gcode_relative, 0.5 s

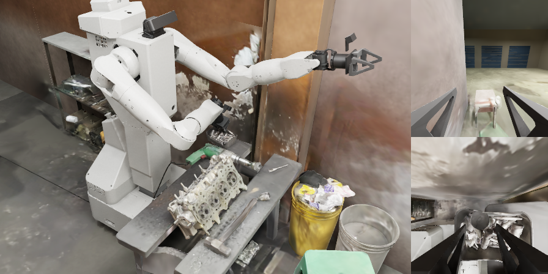R 250 339 76, -7 43 -90, 99 -4 -10, 56. L 995 178 716, 98 -5 21, -5 -100 0, 89. Camera 1230 -1278 1305, -46 68 -56, 83 56 0

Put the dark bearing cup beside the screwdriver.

T1 G91 G1 X4.2 Y4.4 Z-18.1 A-0.1 B-0.1 C-0.1 S54.5
